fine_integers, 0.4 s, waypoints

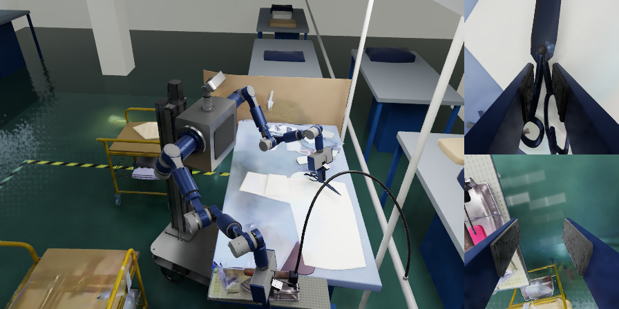R 631 -620 177, 17 2 -98, 12 -99 0, 47. L 612 285 59, 24 -10 -97, -45 -89 -2, 19. Base. Head 6 52. Camera 828 -1323 1284, -36 74 -56, 90 44 0
63052,-62021,17735,-31097,-1944,-2760,4742,61178,28493,5872,29925,-7109,3980,1888,0,0,0,1045,9074

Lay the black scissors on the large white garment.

63045,-62032,17735,-31099,-1937,-2765,4637,59637,18496,3455,26236,-14716,3157,0,-13,0,0,1025,9064
